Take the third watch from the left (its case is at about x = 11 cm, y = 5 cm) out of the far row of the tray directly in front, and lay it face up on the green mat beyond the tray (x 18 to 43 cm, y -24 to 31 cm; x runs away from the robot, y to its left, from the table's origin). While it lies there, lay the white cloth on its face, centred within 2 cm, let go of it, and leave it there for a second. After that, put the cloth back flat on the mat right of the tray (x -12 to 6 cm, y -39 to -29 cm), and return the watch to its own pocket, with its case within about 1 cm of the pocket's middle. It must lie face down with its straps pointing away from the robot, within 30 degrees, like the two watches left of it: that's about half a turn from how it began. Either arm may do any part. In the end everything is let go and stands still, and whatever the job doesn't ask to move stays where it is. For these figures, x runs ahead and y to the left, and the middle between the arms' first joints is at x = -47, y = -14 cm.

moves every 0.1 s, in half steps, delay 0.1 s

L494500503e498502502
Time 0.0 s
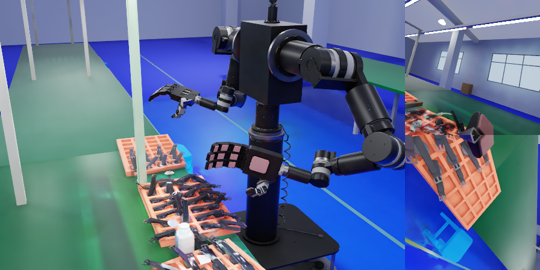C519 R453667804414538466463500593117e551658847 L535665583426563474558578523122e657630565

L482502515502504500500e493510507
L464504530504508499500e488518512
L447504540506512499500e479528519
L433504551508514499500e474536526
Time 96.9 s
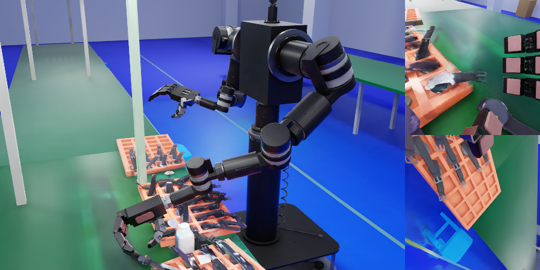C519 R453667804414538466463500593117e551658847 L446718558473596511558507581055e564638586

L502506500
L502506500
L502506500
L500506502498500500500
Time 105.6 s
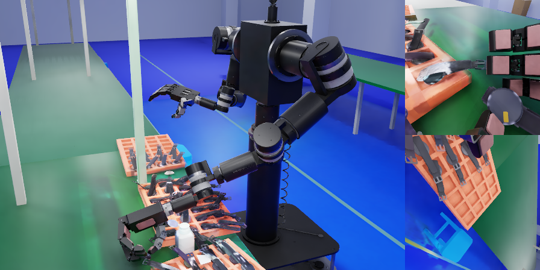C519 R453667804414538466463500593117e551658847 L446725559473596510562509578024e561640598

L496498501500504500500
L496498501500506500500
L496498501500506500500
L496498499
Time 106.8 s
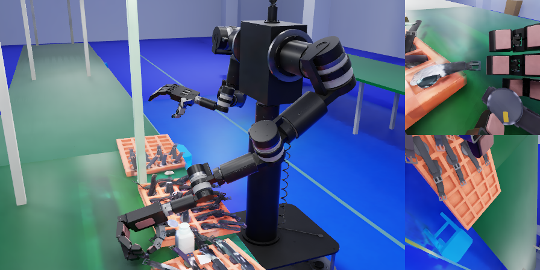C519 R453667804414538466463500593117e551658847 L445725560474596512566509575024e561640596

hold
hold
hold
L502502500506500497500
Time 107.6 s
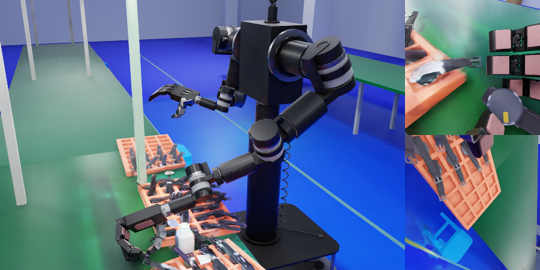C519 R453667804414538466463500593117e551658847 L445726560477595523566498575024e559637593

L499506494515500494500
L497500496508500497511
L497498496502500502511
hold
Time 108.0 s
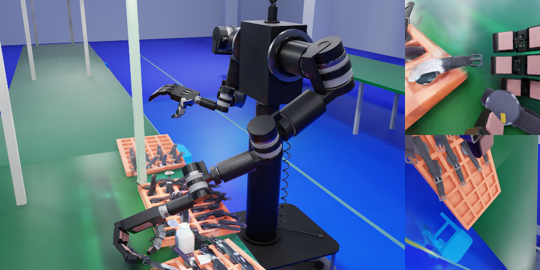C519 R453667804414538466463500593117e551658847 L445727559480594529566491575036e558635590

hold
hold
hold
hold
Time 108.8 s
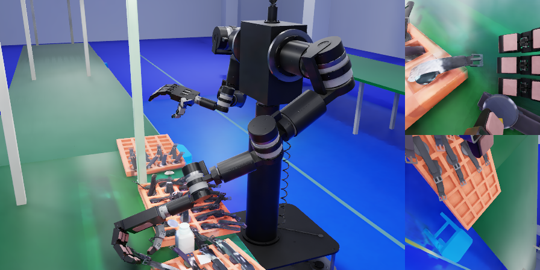C519 R453667804414538466463500593117e551658847 L445727559480594529566491575046e558635590

L502492500500500500508
L502488502500500500507
L505480503
L505472503
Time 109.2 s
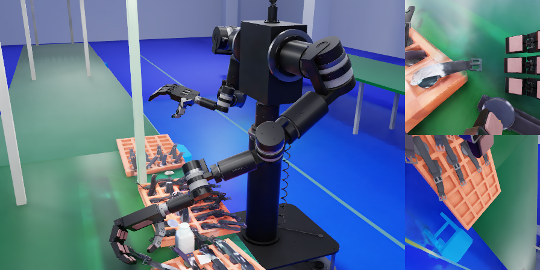C519 R453667804414538466463500593117e551658847 L445723559480594528566492574057e560638595

L507468503
L505466505
L504482501
hold
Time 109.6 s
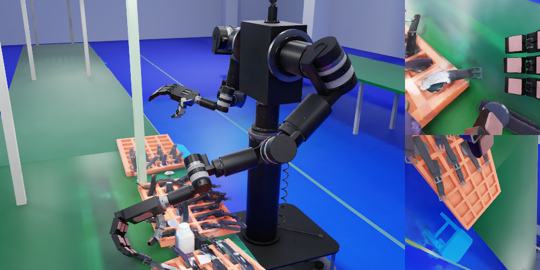C519 R453667804414538466463500593117e551658847 L446717560480594528566492575057e563641599

hold
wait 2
L500498500500500500482
L500496500500500500482
L500502510497500496500
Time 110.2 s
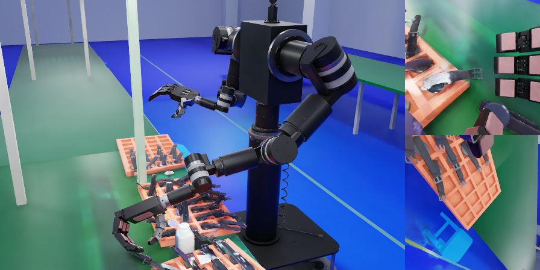C519 R453667804414538466463500593117e551658847 L446717560480594528566491575039e563641601

L501508520495500493500
L500508524495502493500
L501510520495502495500
L500512512
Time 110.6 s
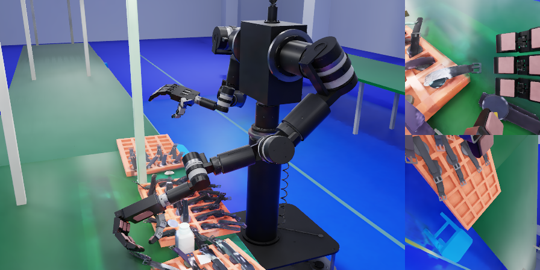C519 R453667804414538466463500593117e551658847 L446719564485596525566491574039e561641604

L501514504
L500512500
L500512500
L498508498
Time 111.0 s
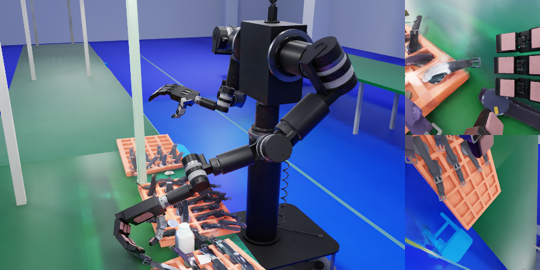C519 R453667804414538466463500593117e551658847 L446721564485596525566491574038e560640605

L495506495
L495504493
L495502495
L495504495
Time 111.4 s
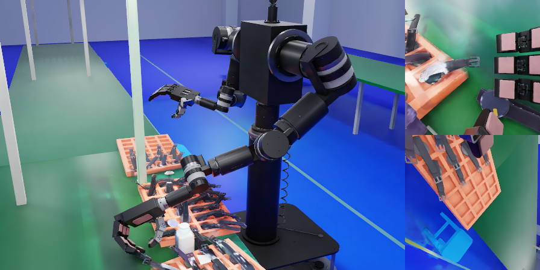C519 R453667804414538466463500593117e551658847 L445722563485596525566491574038e558638603

L495504495
L495502495
L495502495
L495504493
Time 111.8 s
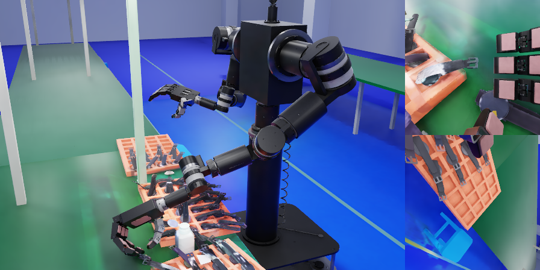C519 R453667804414538466463500593117e551658847 L444723562485596525566491574038e556637601

L493504493
L495502497
hold
L500492502
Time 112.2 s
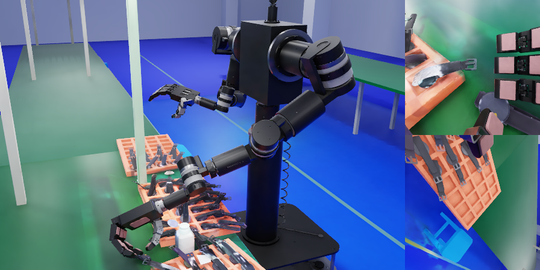C519 R453667804414538466463500593117e551658847 L443724561485596525566491574039e555635600

L500486502
L504482499
L506476499
L508472501
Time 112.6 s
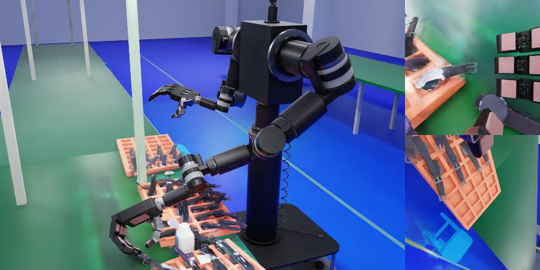C519 R453667804414538466463500593117e551658847 L444720561485596525566491574039e557637602

L510470500
L506484499
hold
hold
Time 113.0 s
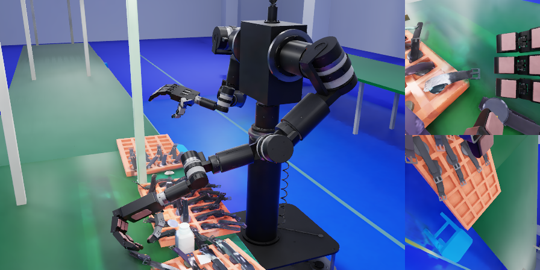C519 R453667804414538466463500593117e551658847 L445716561485596525566491574039e560640604

hold
L500500502
L502502502
L502504502
L502504502
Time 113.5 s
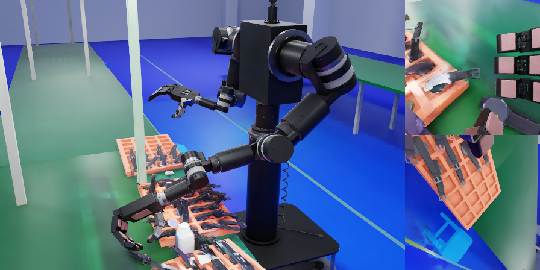C519 R453667804414538466463500593117e551658847 L445716561485596525566491574039e560640604

L502504502
L501504504
L501504504
L502504502
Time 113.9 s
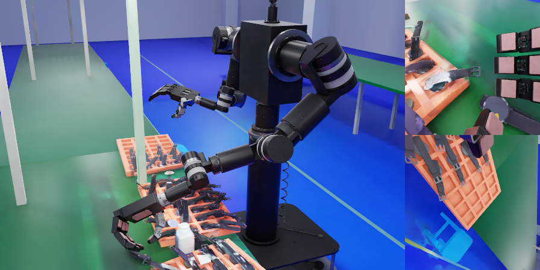C519 R453667804414538466463500593117e551658847 L446717562485596525566491574039e560640604

L502504502
L500504502
L500504502
L502504502
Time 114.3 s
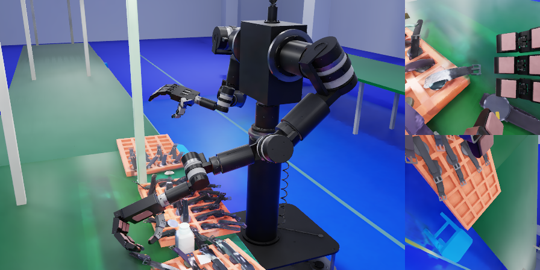C519 R453667804414538466463500593117e551658847 L446718562485596525566491574039e560640604

L503504504
L503504504
L500504502
L500504502
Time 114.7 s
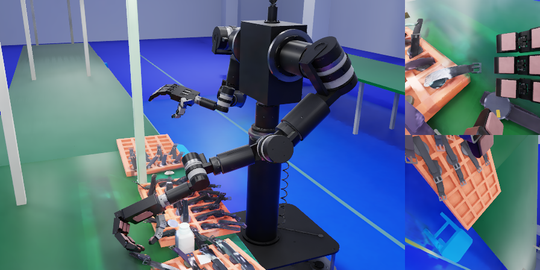C519 R453667804414538466463500593117e551658847 L446719563485596525566491574039e561640604

L502502502
L502502502
L500504502
L500504502
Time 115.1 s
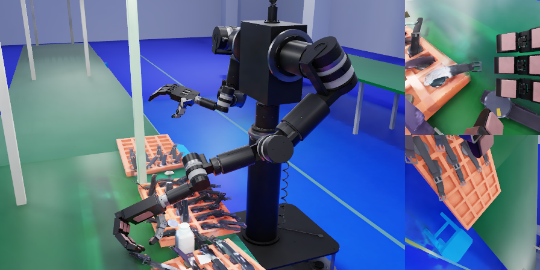C519 R453667804414538466463500593117e551658847 L447719563485596525566491574039e561640604

L500504502
L503504504
L503504504
L500506502
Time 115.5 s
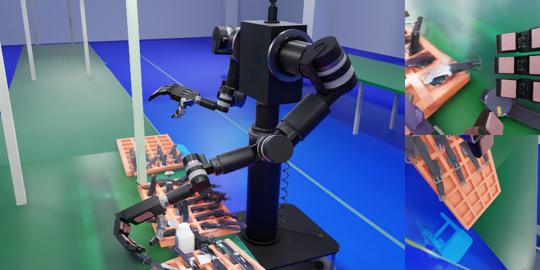C519 R453667804414538466463500593117e551658847 L447720564485596525566491574039e561641605

L500504502
L500502500
L500504500
L500504500
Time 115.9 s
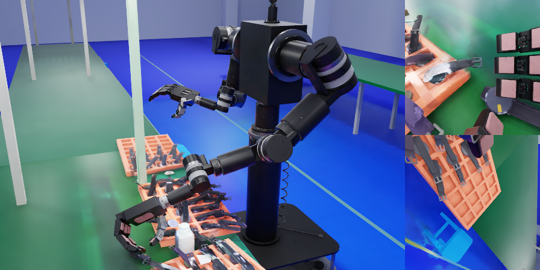C519 R453667804414538466463500593117e551658847 L447721564485596525566491574039e561641604

hold
L500504500
L500504500
L500504500
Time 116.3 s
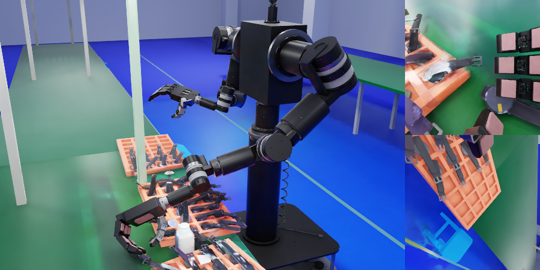C519 R453667804414538466463500593117e551658847 L447722564485596525566491574039e561640604

L500504498
L500500500
L500500500
hold
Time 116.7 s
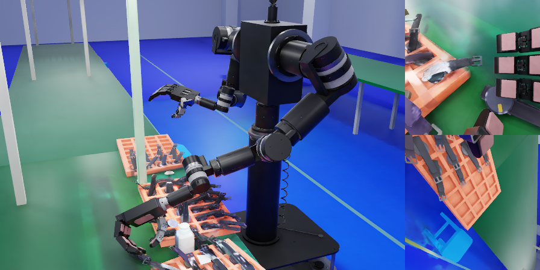C519 R453667804414538466463500593117e551658847 L447722564485596525566491574039e560640604

L500498500
L500496500
hold
hold
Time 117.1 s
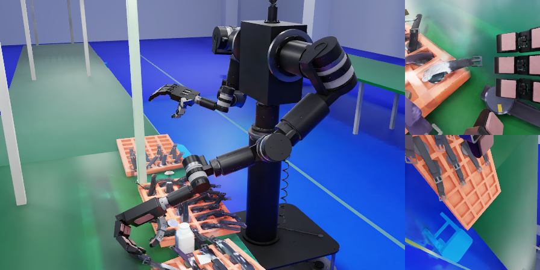C519 R453667804414538466463500593117e551658847 L447722564485596525566491574039e560640604

hold
L500502498
L500504498
L497502496
L497502496
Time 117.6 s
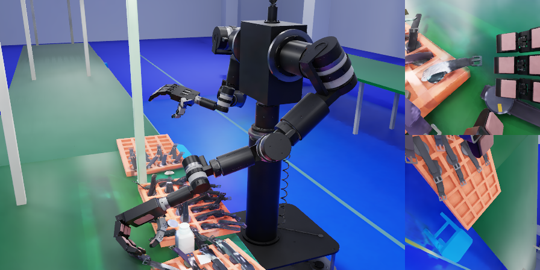C519 R453667804414538466463500593117e551658847 L447723563485596525566491574039e560640603

L497500496
L497500496
L497502496
L497502496
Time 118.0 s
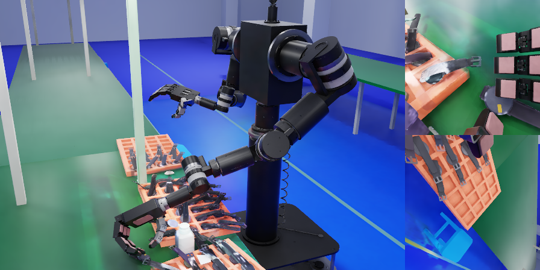C519 R453667804414538466463500593117e551658847 L446723563485596525566491574039e559639602

L497502496
L497502496
L497500496
L500500500
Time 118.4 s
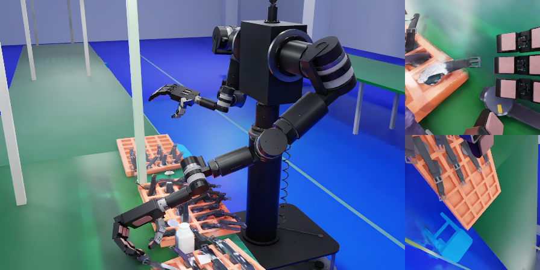C519 R453667804414538466463500593117e551658847 L445723562485596525566491574039e558638602

L500500500
hold
hold
R502504490504492497500 L500496500
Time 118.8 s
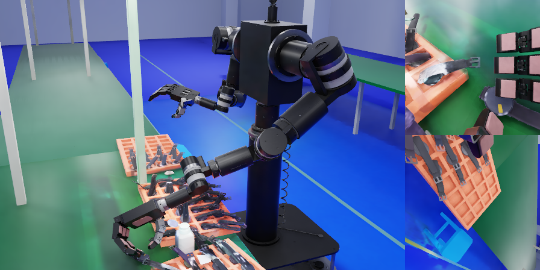C519 R453667804414538466463500593117e551658848 L446723562485596525566491574039e558638602

R507510479508484497500 L500492500
R509512476508482497500 L500492500
R507510481508486497500 L500494500
R506508483508486497493 L500492502
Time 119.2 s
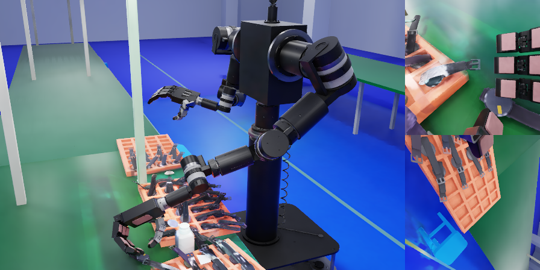C519 R454669800419542459453496588117e551657852 L446722562485596525566491574039e559639602

R507510479508482497493 L498490502
R509510476508482497500 L498490502
R507508481508486497500 L498492502
R507510481508486497500e510494515 L499488508500500500509
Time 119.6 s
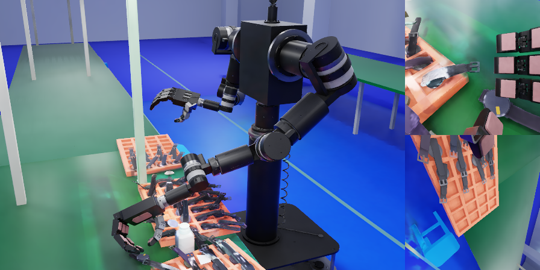C519 R455671795426547452442493581110e551656856 L445720562485596525566491574039e559639604

R507512477508482497500e511492519 L496482513500500500509
R509512478510482497500 L496482515
R508508483508486497500 L496484513
R505508481506486497493 L496484513500500500507
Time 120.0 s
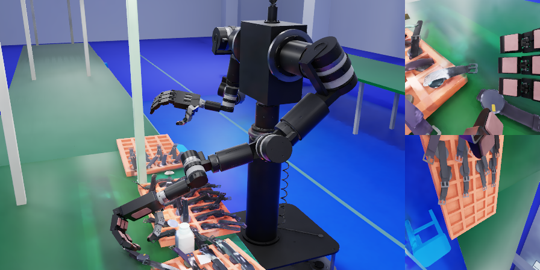C519 R457673790434552446432490573110e552654860 L445716565485596525566491575047e560640607

R507510477508482497493 L496480515500500500507
R507510477510482497500 L496480517
R506508483508486497500 L496484513
R505508481506486497500e506494513 L496484513500500500507
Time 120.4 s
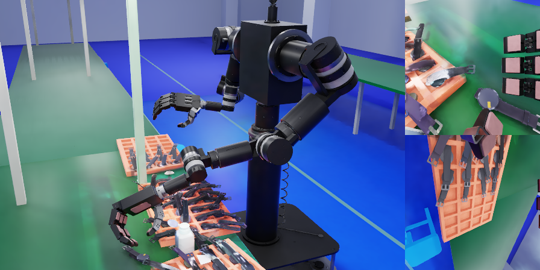C519 R458675786442557441424487563103e550653864 L444712568485596525566491575054e560640611

R507510477508482497500e506492515 L494482515500500500507
R509512478509482495500 L494480517
R506508483508486497500 L496482513
R505508481506486497493 L497492507
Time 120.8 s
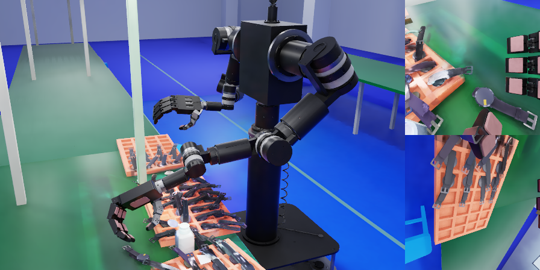C519 R460677781451561438417486553103e550652867 L443708571485596525566491575061e560640613

R507510477508484497493
R507510477508482497500
R505508481506484497500e503494510
R506508483508486497500e505496507
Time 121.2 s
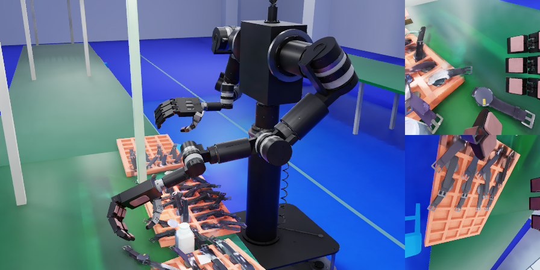C519 R461679776461566436410486540096e547651870 L443708571485596525566491575061e560640614

R507512481510484497500
R507510477508482497500
R505508481506486497500
R505508481506486497493
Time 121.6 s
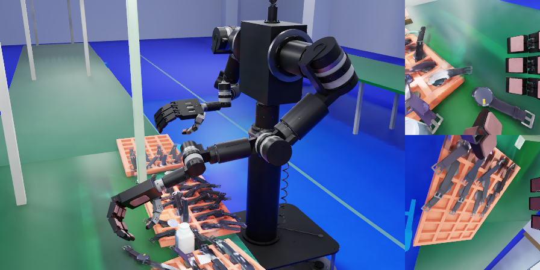C519 R463682772470571436405486529096e546650872 L443708571485596525566491575061e560640614

R505510477508484497493e491498505
R505510477508482497500e489498506
R505510481505486495500
R504510483508486497500
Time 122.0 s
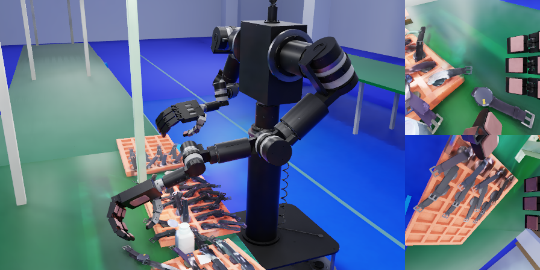C519 R465684767480575437402488516089e542649874 L443708571485596525566491575061e560640614

R505512479508484497500
R505514479506484497500
R503514479508484497500e470498502
R500508488506492497500e488500498
